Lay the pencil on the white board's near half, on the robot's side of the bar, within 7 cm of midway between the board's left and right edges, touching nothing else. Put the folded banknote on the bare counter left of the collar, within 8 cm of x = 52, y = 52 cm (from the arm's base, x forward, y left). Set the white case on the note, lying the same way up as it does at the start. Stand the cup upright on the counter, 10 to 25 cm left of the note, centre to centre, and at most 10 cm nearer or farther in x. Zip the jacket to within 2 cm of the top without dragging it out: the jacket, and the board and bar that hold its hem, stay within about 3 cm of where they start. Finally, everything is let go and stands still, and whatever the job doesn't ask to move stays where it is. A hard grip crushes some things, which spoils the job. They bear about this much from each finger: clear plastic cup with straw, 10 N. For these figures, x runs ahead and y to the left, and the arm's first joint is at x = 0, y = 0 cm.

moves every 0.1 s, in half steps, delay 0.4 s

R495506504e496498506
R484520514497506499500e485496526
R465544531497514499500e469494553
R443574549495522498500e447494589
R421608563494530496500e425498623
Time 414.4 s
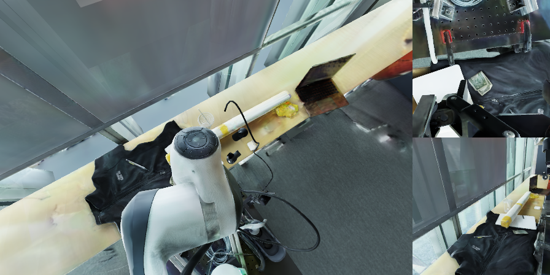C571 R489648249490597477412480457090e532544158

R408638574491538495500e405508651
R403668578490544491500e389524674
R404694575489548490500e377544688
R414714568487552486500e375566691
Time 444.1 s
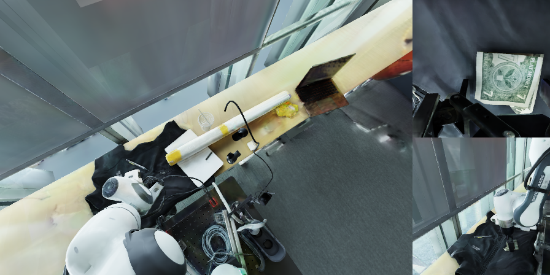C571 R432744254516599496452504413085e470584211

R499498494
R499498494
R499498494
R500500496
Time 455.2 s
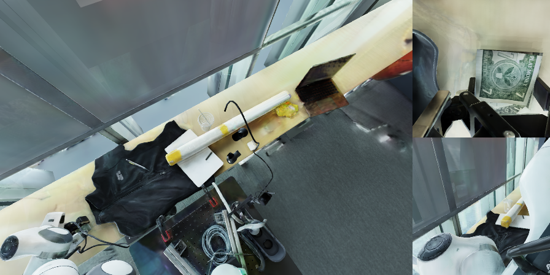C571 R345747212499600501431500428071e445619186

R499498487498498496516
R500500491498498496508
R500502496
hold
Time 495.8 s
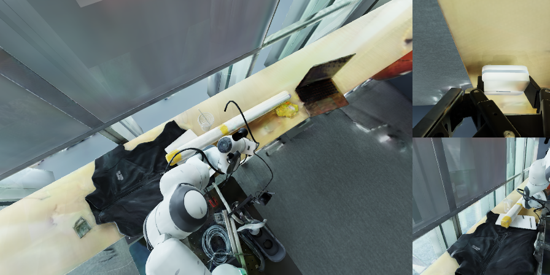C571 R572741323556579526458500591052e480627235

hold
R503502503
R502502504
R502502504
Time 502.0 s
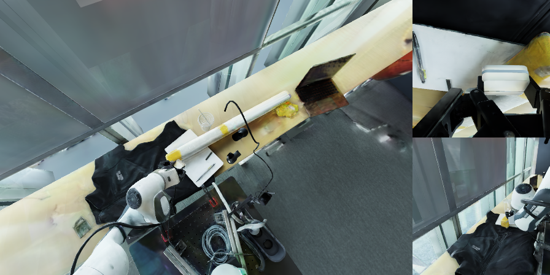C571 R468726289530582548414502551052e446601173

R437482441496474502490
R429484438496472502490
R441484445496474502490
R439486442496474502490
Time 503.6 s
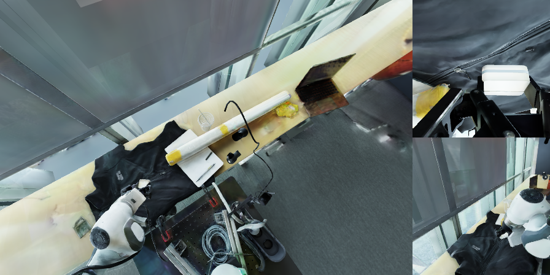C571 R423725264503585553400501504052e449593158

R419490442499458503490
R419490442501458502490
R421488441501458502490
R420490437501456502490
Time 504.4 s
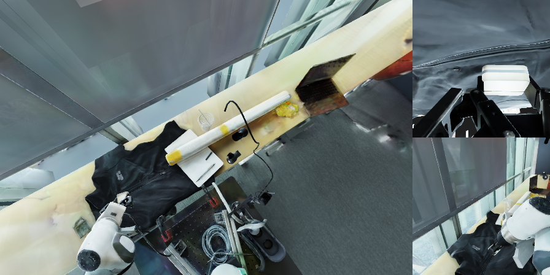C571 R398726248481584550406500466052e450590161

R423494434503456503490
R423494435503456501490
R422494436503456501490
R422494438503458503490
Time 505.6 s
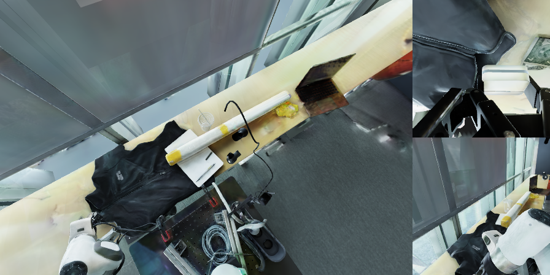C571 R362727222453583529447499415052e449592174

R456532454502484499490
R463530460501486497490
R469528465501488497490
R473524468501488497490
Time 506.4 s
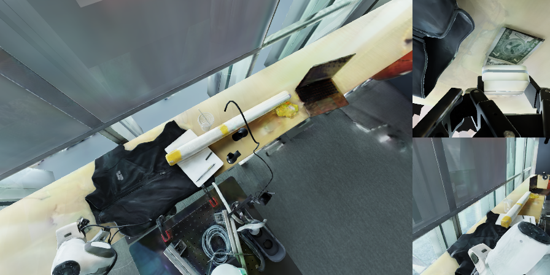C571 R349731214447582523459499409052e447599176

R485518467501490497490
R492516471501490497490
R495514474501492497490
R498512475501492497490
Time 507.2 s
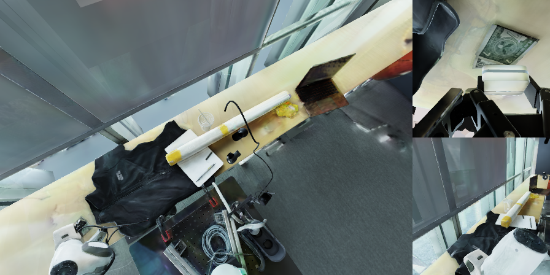C571 R345733212447582521462499408052e446603176

R501504493
hold
hold
R500498504
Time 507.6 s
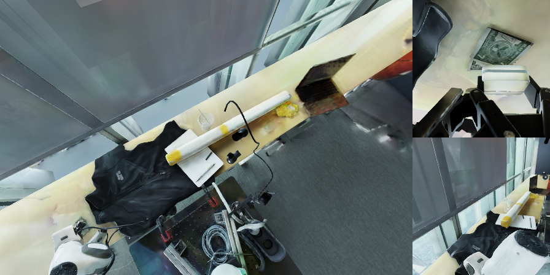C571 R345734209447582520464499407052e445603175

R500498504
R500498504
R502498504
R502498504
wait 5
R500510500
R499518503
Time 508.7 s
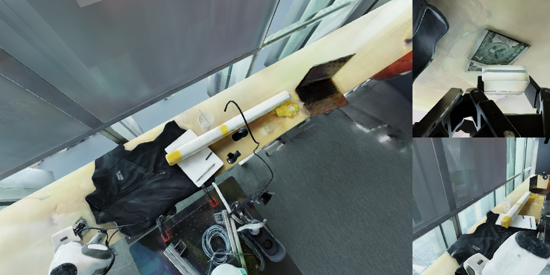C571 R345734209447582520464500407052e445603175

R499518503
R497522503
R495524504
R495524504
R493524503
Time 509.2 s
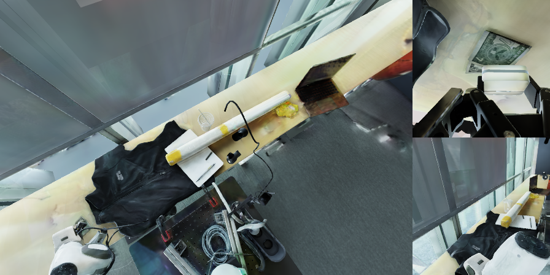C571 R345735209447583520464500407052e445604175

R493524503
R492524501
R492518501
R492512501
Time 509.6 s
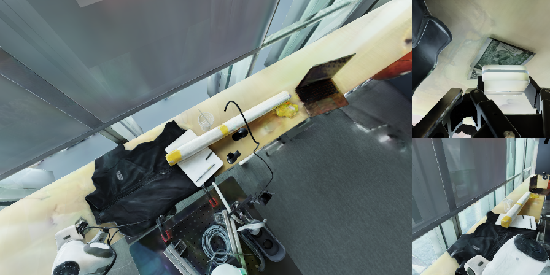C571 R345738210448583520464500407052e445606175

R493508499
R493504499500500504519
R495504498500500504519
R495502498500500504519
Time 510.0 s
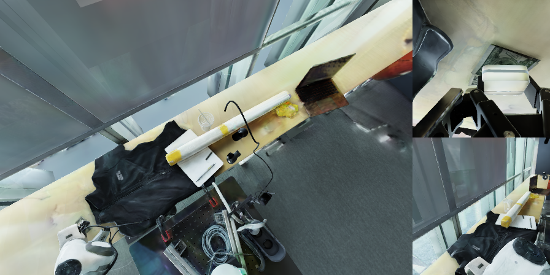C571 R345741210448583520464500407052e444608175

R495502498500500504511
R495502498
hold
hold
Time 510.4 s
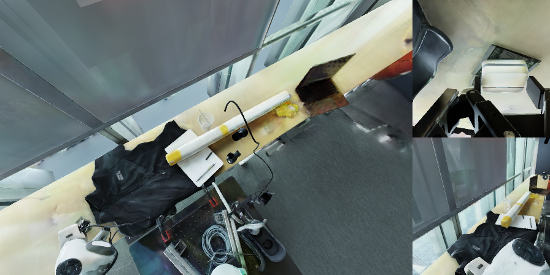C571 R345741211448583520464500407064e444609175

hold
hold
hold
hold
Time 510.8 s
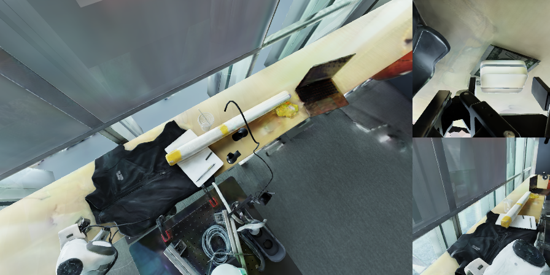C571 R344742210447582520464500407070e444610176

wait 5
R509468496499502498500
R515438495499504498500
R533410510499508498500
R554390524500510496500
R570402545500526496520
R579424559499540494520
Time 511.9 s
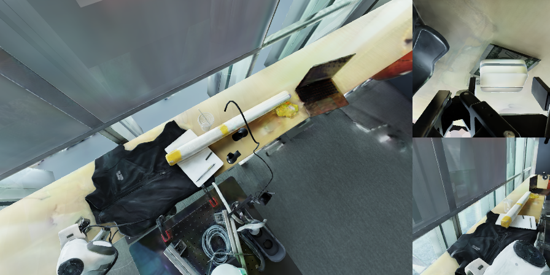C571 R343740210446581521464499407070e444608176

R582448567499544492517
R579466566497542493508
R576472569495538493500
R564478557495530493500
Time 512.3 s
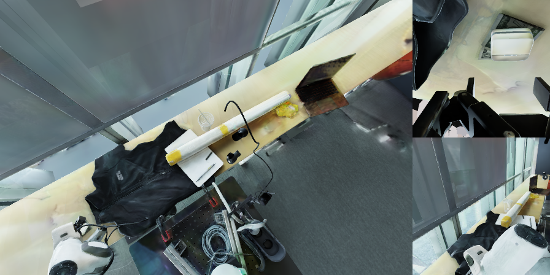C571 R347727218446580526455499411082e446600174

R566478560495530493500
R566476560495532493500
R570472565495534493500
R560476548493528494500
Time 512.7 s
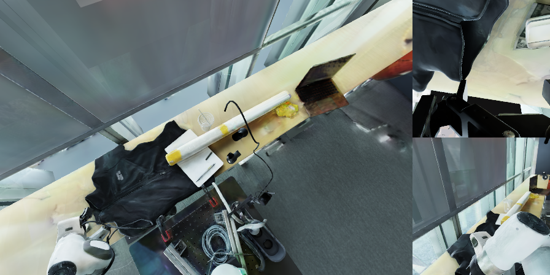C571 R354723227451580535442500419090e447596170

R562476547493528494500
R568476551493530494500
R575476561494534496500
R562478542494526496500
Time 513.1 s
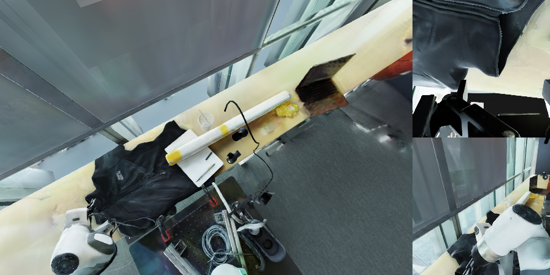C571 R360721239457580542431501427090e448595170

R567480543494532496500
R570482545495538498500
R570480544495538498500
R571484547497540499500
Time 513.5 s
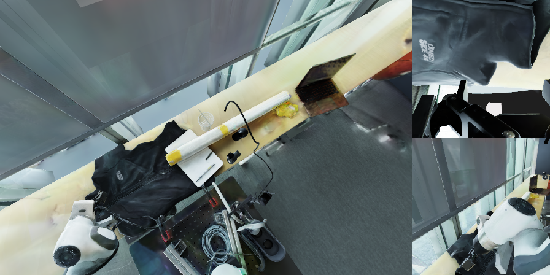C571 R367719249463580547423501437090e448594169

R574488555499542498500
R573492555499542498500
R573494557499542498500
R576494558500542500500
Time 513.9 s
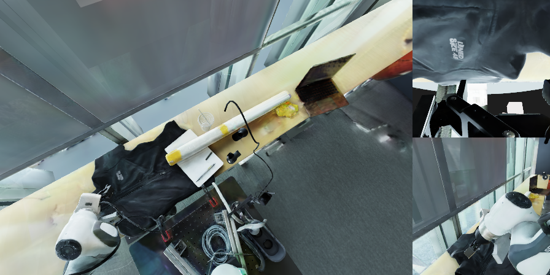C571 R375717258470581551414500449090e448593167

R578492562500542500500
R559492544500532500500
R560490546500532500500
R562490547500534500500
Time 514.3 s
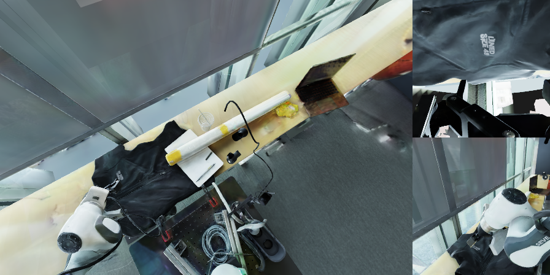C571 R385716267481581556406501466090e447595163

R571490556501538502500e490532478
R554490542501530502500
R554492544501530502500
R553492546501534502500
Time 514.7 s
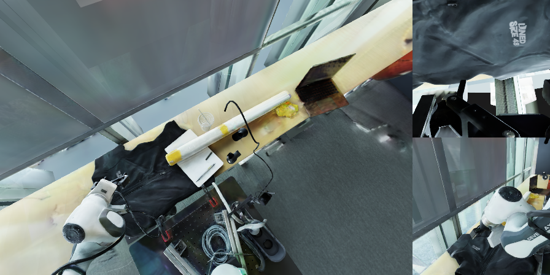C571 R395716277491580559401501483090e446599162

R562490556501538502500
R545490543501530502500
R547492547503530501500
R552494549503534501500
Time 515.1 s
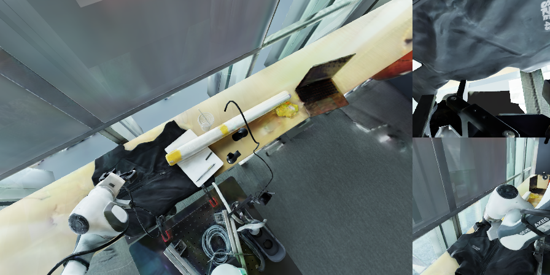C571 R404715283498580561400501496090e445602161

R563494558504538500500
R547492547504530500500
R549494551504532500500
R552494554504534500500
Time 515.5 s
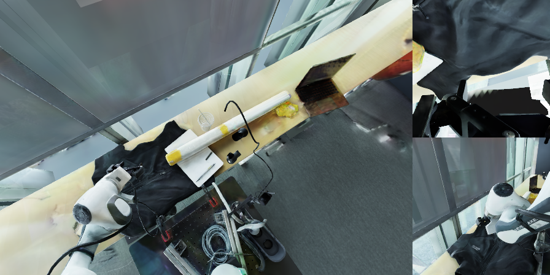C571 R413715291507579561400502510090e444606162

R562492560506538499500
R546492550504530500500
R549492552505530498500
R555494555505532498500
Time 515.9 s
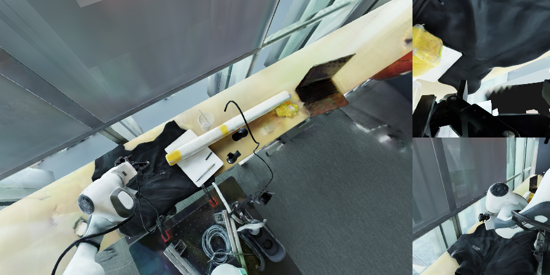C571 R423715299519577561404502526090e443613163

R563492559507538497500
R550490548505530498500
R551490552507530497500
R557490554507532497500
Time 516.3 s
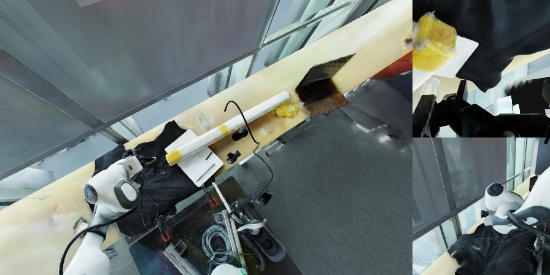C571 R431715305527575560407503538090e442618166

R565488559507538497500
R550486548505530498500e505510550
R551486552507536495500e509514560
R556488552508544494500
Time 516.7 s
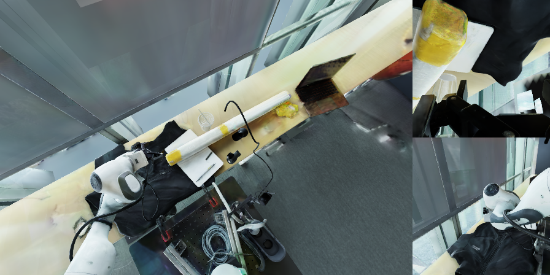C571 R440716313536573558414502551090e442624171

R539486539507538497500
R545488548509536496500
R553492551510538493500e520510574
R545490543508532494500e519500568
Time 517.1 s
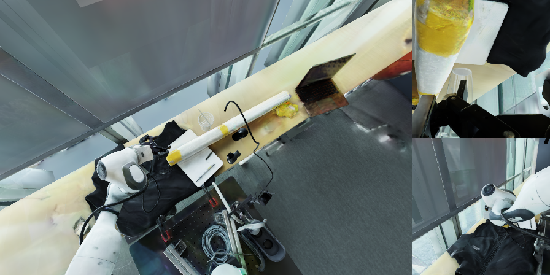C571 R451716320548571552425502566090e443628179

R551494547507528495500
R556498547505526498500
R561502549505526496500
R567510551505526496500e535504583
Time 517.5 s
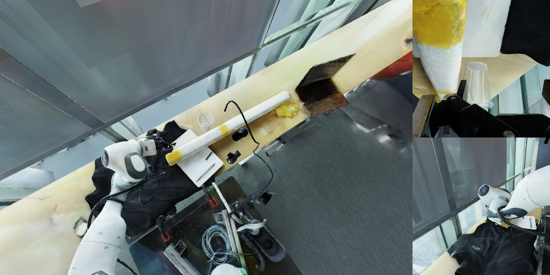C571 R458717326556568547434502576090e445631186

R564512550504524494500e539502583
R557510545505522496500
R542504536503520497500
R530500528503518497500
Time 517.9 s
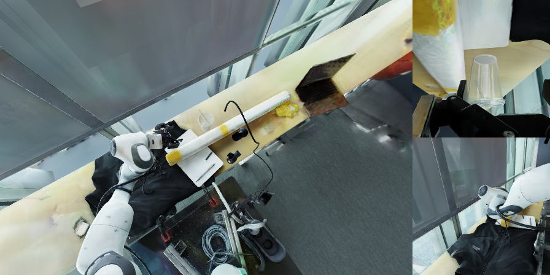C571 R468719333562566542443501582090e448633196

R520498522503516497500e528492549
R516496517503514497500e526486543
R513494514504514498500
R511488510502514499500
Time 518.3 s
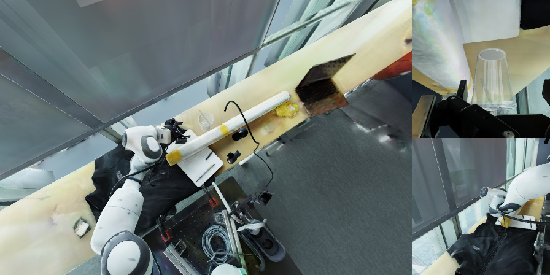C571 R478723339567564537450501587090e453635206

R509482509502514499500
R509482509502514499500e521476532
R509484509502512499500e522476534
R508486508502512499500
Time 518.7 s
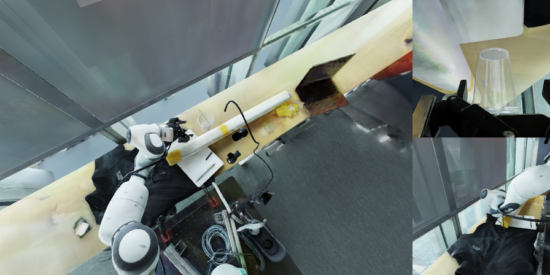C571 R483726342570562535454501589090e457636212

R502480504501510502500
R496474500501510502500
R494472496501510502500
R493472494501508502500
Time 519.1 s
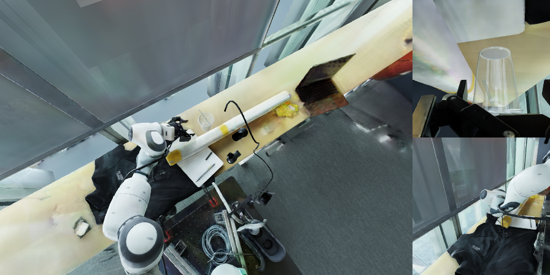C571 R485728344571561534456501590090e459636215

R496474495500508500500
R496478495501508502500
R498486496
R499494498
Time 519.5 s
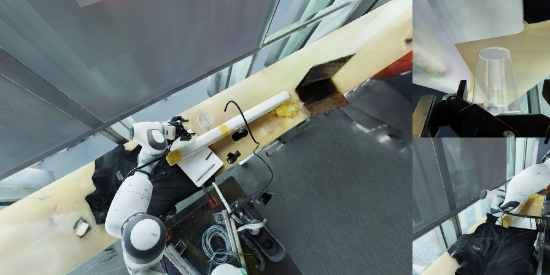C571 R485727344572561534457501590090e460636216

hold
R502504499
R502506499
hold
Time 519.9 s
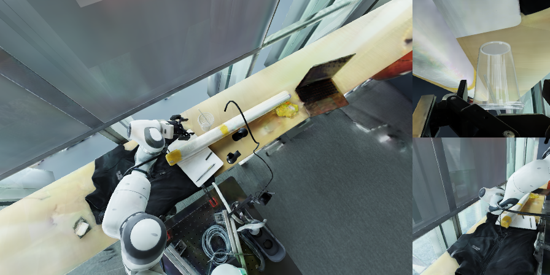C571 R484724344572562531460500592090e460634217

hold
hold
hold
hold
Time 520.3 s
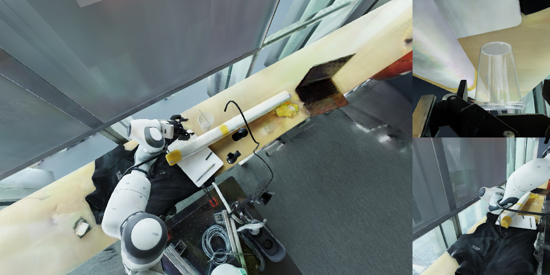C571 R484724344572562531461500592090e460633217

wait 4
R500496504
R500496504
R499498503
hold
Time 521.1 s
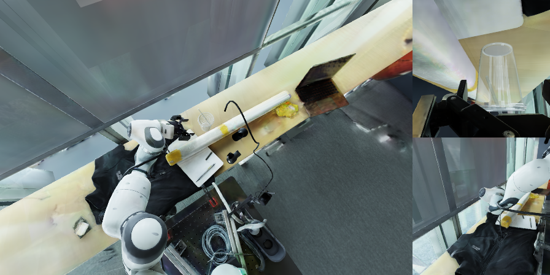C571 R485725343572562531461501592090e460634217

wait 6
R518508512
R536516521
R552522529
R560526537
R558522538e537500540
R551518536e537494540
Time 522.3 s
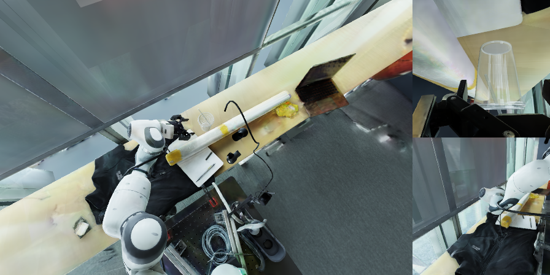C571 R485724344573561531460500592090e461634217

R541514532
R528510525498498505500
R520506520498498505500
R508504514498498505500
